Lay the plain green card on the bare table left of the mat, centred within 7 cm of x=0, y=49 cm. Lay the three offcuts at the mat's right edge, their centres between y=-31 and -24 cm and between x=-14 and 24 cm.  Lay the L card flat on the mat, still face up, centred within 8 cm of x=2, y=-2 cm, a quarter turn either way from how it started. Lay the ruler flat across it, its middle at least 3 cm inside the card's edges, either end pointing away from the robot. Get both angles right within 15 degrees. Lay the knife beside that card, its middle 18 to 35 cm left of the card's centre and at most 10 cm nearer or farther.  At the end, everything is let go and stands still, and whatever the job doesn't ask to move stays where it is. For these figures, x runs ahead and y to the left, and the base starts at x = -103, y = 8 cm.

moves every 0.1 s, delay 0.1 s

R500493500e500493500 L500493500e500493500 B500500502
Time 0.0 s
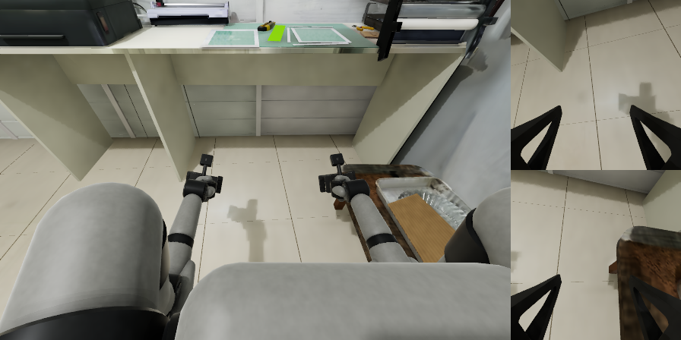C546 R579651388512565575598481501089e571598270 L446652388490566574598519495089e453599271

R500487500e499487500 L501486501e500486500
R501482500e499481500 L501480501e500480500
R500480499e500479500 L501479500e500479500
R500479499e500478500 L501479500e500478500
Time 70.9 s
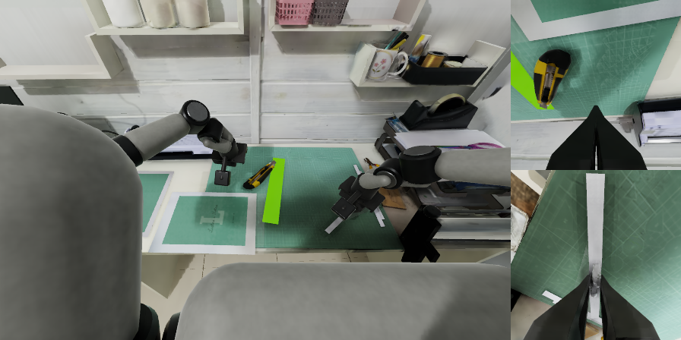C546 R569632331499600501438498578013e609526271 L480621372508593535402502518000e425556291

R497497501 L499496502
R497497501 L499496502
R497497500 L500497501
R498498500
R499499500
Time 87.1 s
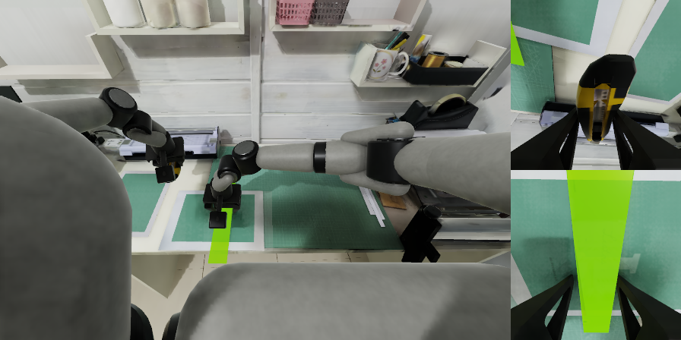C546 R477638336498600501400498501056e557554308 L432614364494596526403500476041e416529278

R546504514500502498500
R546503514500502497500
R546503514500502497500
R545503513
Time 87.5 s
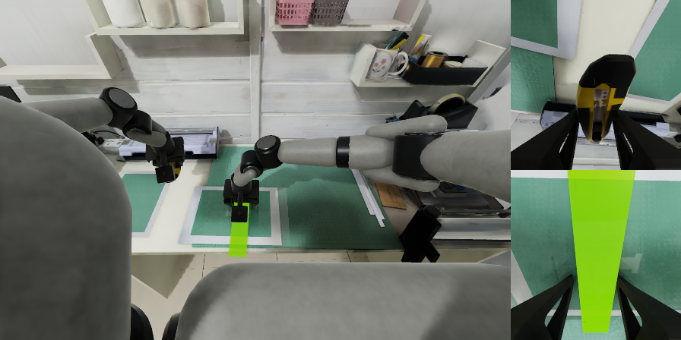C546 R490638341498600501400498502056e566551307 L432614364494596526403500475041e416529278

R545503512
R545503512
R544503512
R544503512
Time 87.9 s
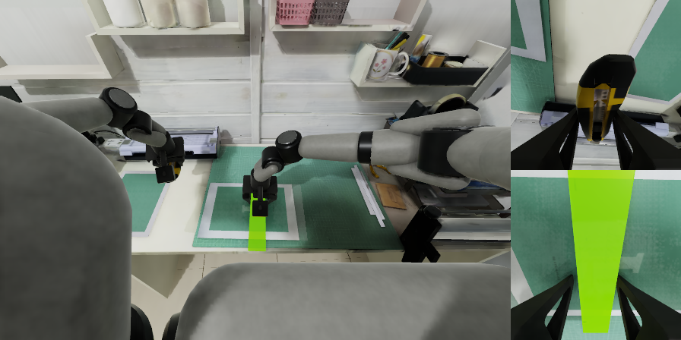C546 R502638344498600501400498503056e572548305 L432614364494596526403500476041e416529278

R500500500500500500500
R500500500500500500500
R493500494
R501501496
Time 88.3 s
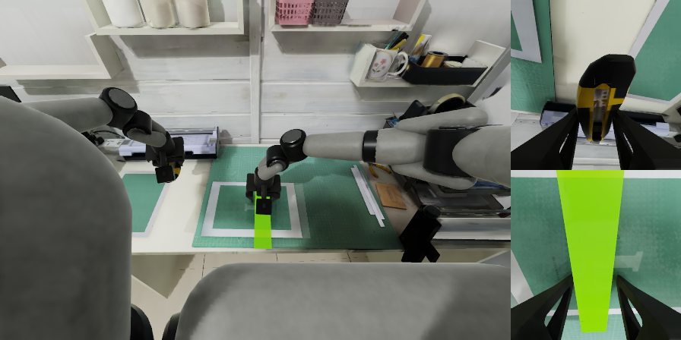C546 R503638344496600501400496501056e574548305 L432614364494596526403500475041e416529278

R503500499
R503500499
R503500498
R503499498
R502501499
R502503499
R504503500500500498500
R508503501500500495500
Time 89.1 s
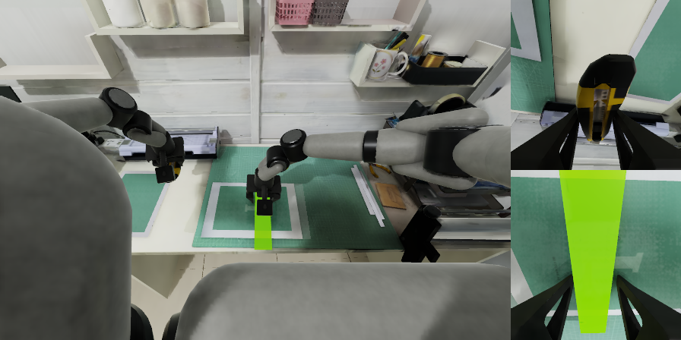C546 R503638344497600500400497501056e574548305 L432614364494596526403500475041e416529278

R518503504500500496500
R527503507500501496500
R537503510500502497500
R540502512501502497500
R540502513
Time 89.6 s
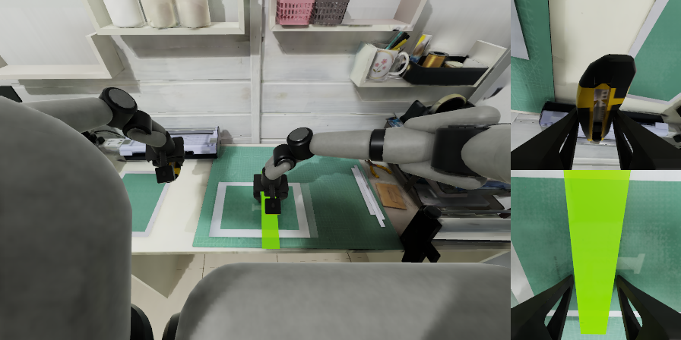C546 R511638345499600500400499500056e576546304 L432614364494596526403500475041e416529278

R500500500500500500500 B500500500
R500500500500500500500
R494500497
R499501498
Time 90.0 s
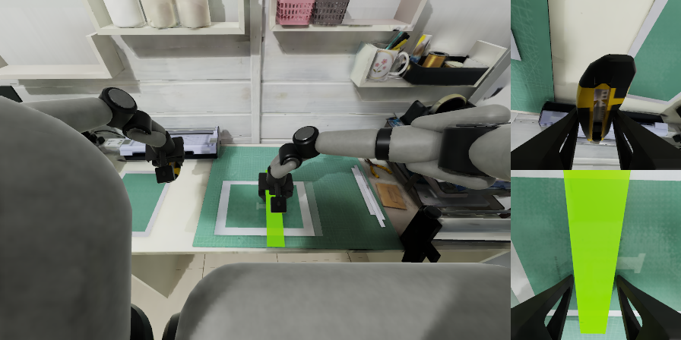C546 R513638346499600500400499500056e578546303 L432614364494596526403500475041e416529278

R498500498
R499500498
R498499498
R498498498
R498500498
R498502499
R501502500500501499500
R506503501501503499500
R514502503
R522502505
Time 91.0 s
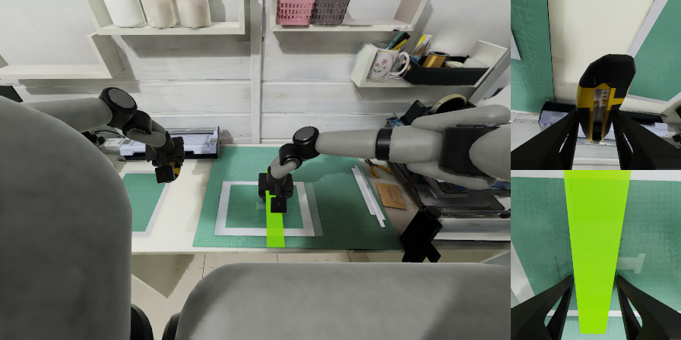C546 R513638346499600500400499501056e579546303 L432614364494596526403500475041e416529278

R530502508
R534503511
R536503512
R536503512501502498500
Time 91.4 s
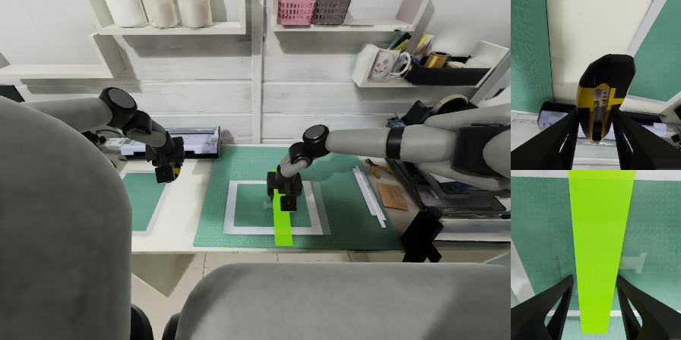C546 R522638348498600500400498500056e582544302 L432614364494596526403500475041e416529278

R536503512
R536503512500502498500
R535503511500502498500
R533502510
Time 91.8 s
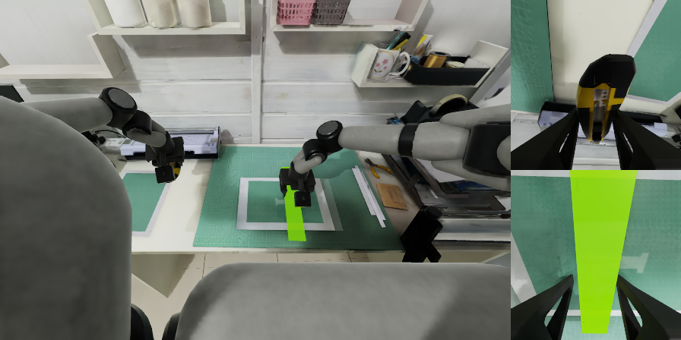C546 R532638352498600500400498500056e584543300 L432614364494596526403500475041e416529278

R526502507
R520502506
R513502504
R510502503
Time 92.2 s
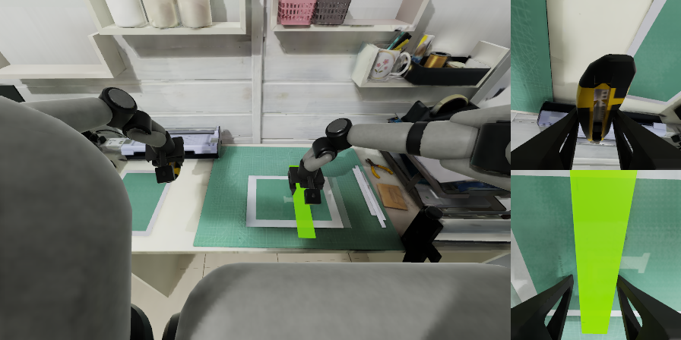C546 R538638353499600500400499500056e586542299 L432614364494596526403500475041e416529278

R508498502
R508493502
R506483502
R502473503
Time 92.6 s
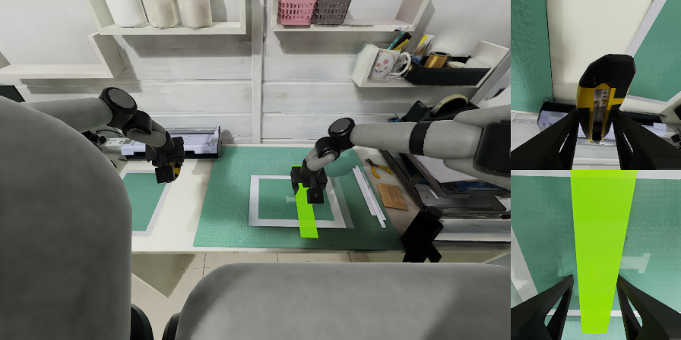C546 R540638352499600498400499502056e587541299 L432614364494596526403500475041e416529278

R498467506
R499467508
R500478506
R500487506
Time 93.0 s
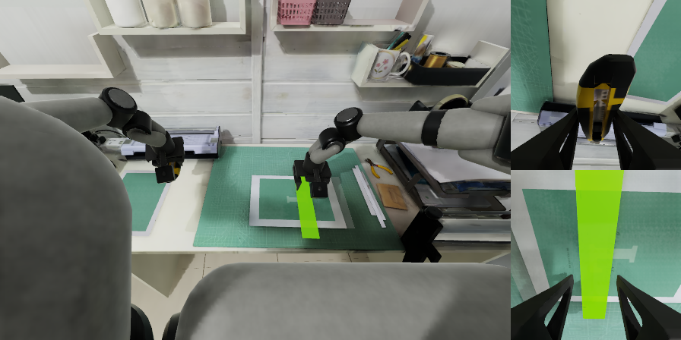C546 R540629352499600499400499502056e588537298 L432614364494596526403500475041e416529278

R499492505
R498493504
R498493504
R498492504
R498493504
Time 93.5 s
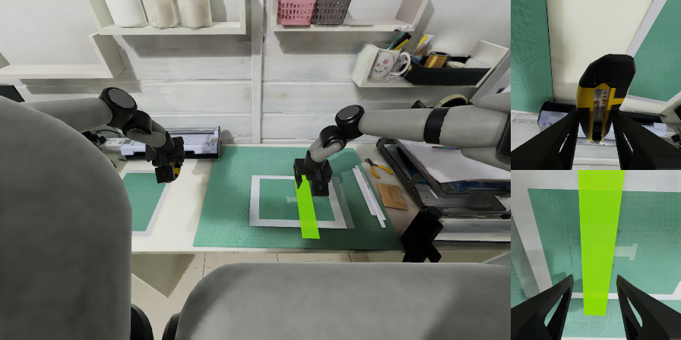C546 R540628352500600499400500502056e588536298 L432614364494596526403500475041e416529278

R499496503
R500498502
R500498502
R500498502
hold
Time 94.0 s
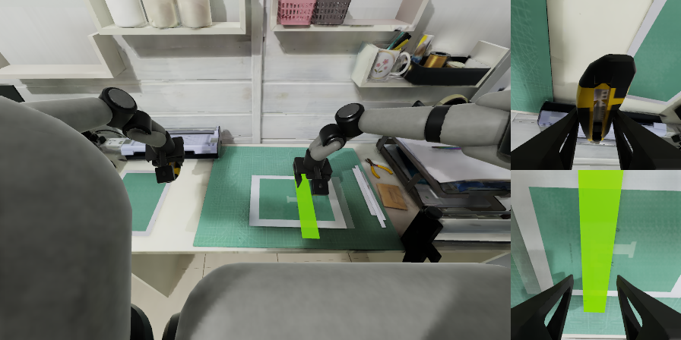C546 R540627353500600499400500502056e588535298 L432614364494596526403500475041e416529278

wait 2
R500492500 L509503498500502500490
R500484500 L517506495500503500490
R515471499501505500511 L537515489500507500490
R531463497500510500511 L551520485500511500490
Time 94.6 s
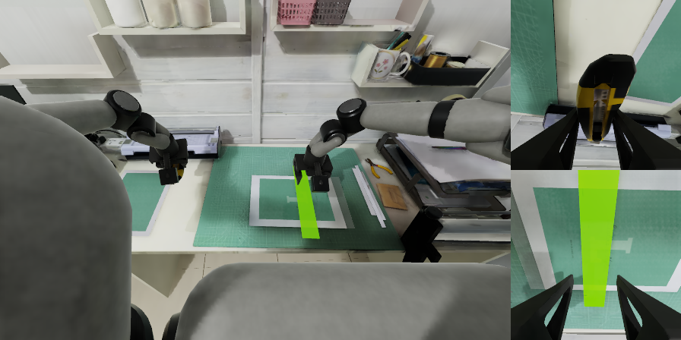C546 R540621353499600500400499503061e591531295 L438616362495596527402500479041e416530278

R550460499501515499507 L561524481499513500490
R557462498501517498500 L563526481499513499490
R554466495500517499500 L558527483499512499490
R549467496500516499500 L551527485499511500490
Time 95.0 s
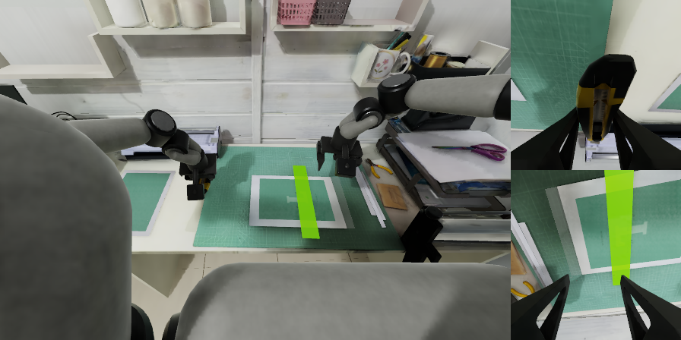C546 R560605352499600501403499525067e598520286 L462625355500596527400501497041e418535281

R535477496500511499500 L530527491500506500490
R523486497500507499500 L513527495
R510495497499503500500 L502520497
R504500497 L500514498
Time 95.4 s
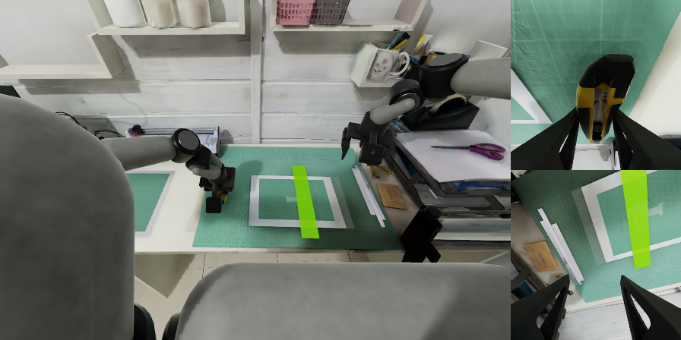C546 R569598352500600501407499536067e601515279 L469635353501596527400500502041e420541284

R502502498 L502507499499500499528
R502501498 L503503500500500499528
R502502498 L501502499500500499525
R502502498 L501502499500500499507
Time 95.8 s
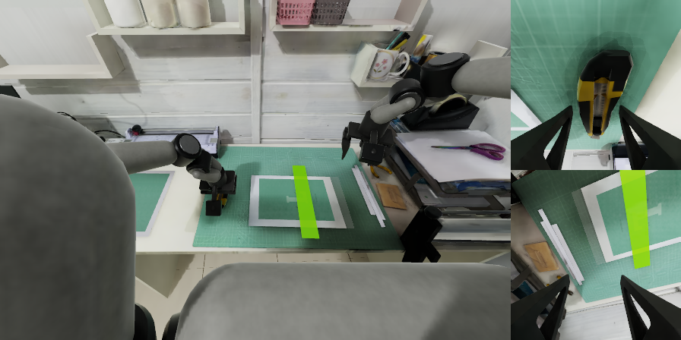C546 R569598352500600501407499536067e601515279 L469636353501596527400500502066e420542284

R502501498 L501502499
R502501499 L501502499
hold
hold
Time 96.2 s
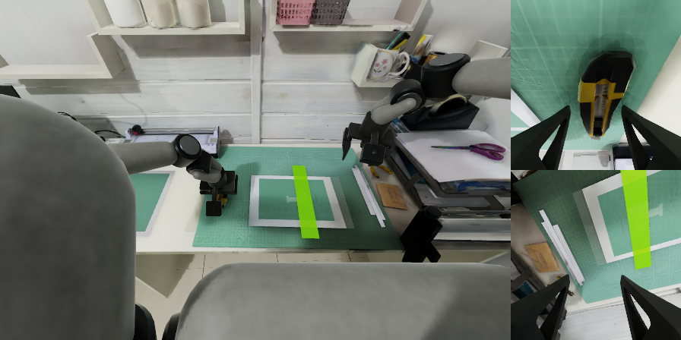C546 R570598351500600501407500536067e601515279 L470636353501596527400501502067e420541284

hold
L500490500
L500481500
L492461500497496500500
L482444502496492500500
L462440506493483499500
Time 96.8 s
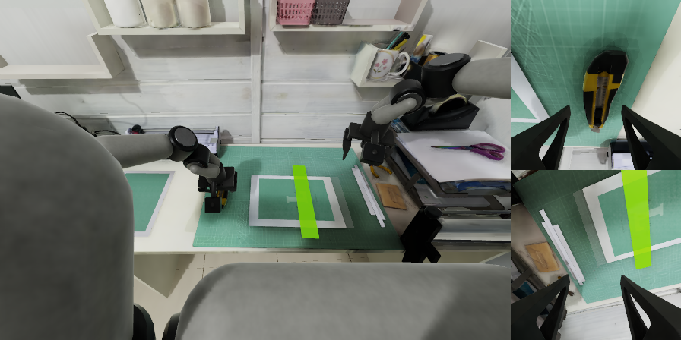C546 R570598351500600501407500536067e601515279 L468625352502598522400503496067e419536282

L448445506490475499500
L441453504488473499500
L444455502488474498500
L461465503491482499500
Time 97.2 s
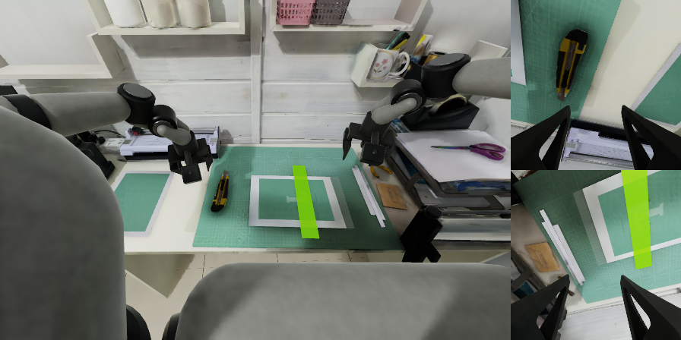C546 R570598351500600501407500536067e601515279 L447606353501600505408503461067e417525278

L474476502495489500500
L491489500497495499500
L498495499
L499496500
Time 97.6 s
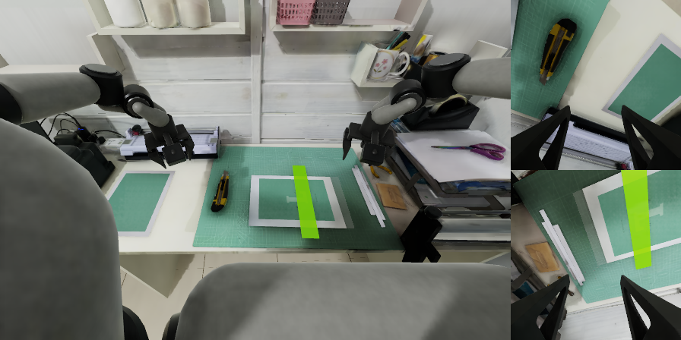C546 R570598351500600501407500536067e601515279 L440601353501600500413501451067e417522276

L500496500
L500497500
L501497501
L500497501
L500497501
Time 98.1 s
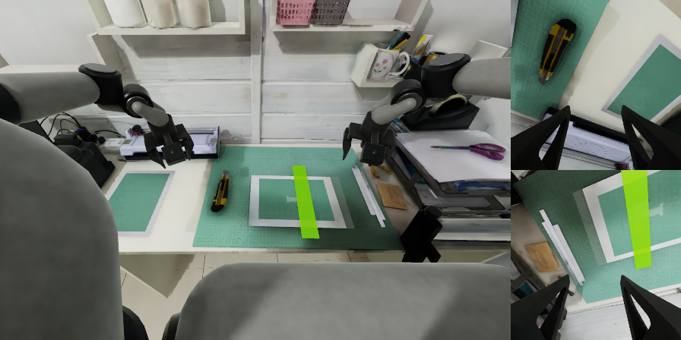C546 R570598351500600501407500536067e601515279 L440601353501600500413501451067e417522276

hold
hold
hold
hold
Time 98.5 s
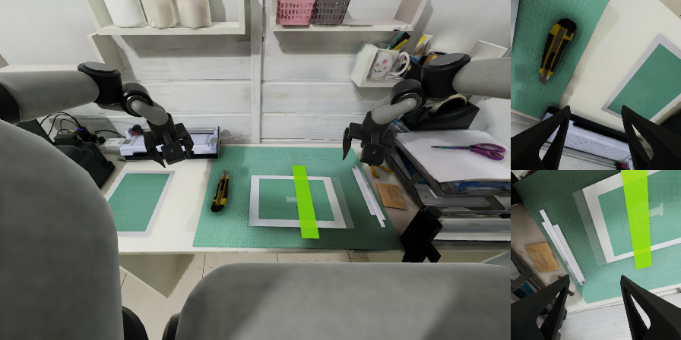C546 R570598351500600501407500536067e601515279 L440600353501600500413501451067e417522276

hold
hold
hold
hold
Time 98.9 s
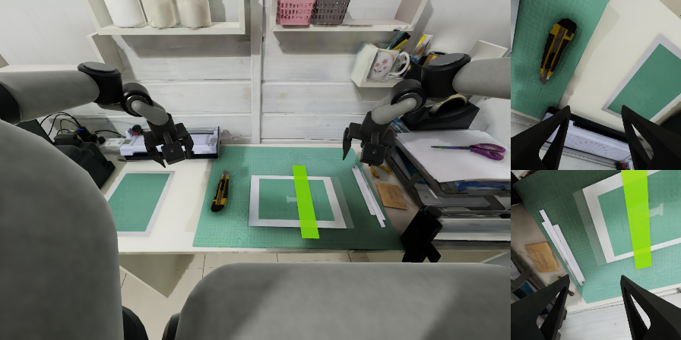C546 R570598351500600501407500536067e601515279 L440600354501600500413501451067e417522276

hold
hold
hold
hold
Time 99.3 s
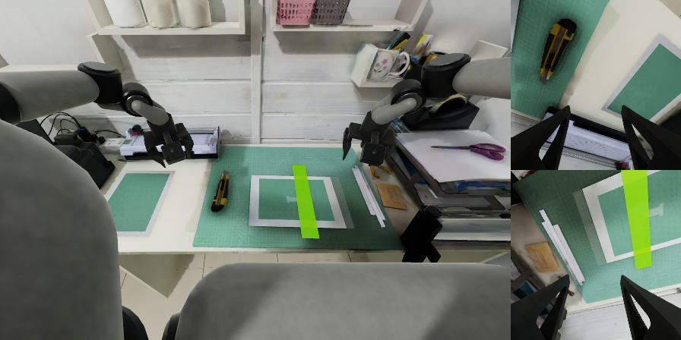C546 R570598351500600501407500536067e601515279 L440600354501600500413501451067e417522276

hold
hold
hold
hold
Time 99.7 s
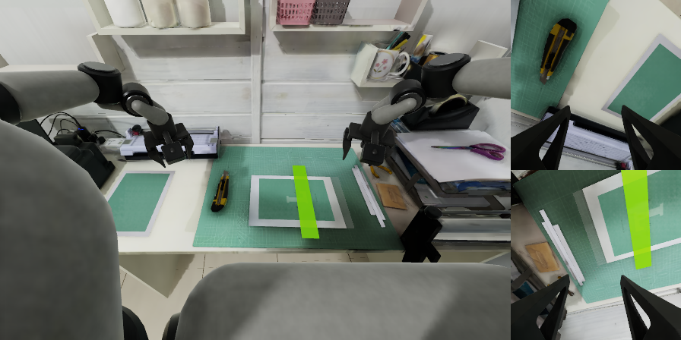C546 R570598351500600501407500536067e601515279 L440600354501600500413501451067e417522276

done
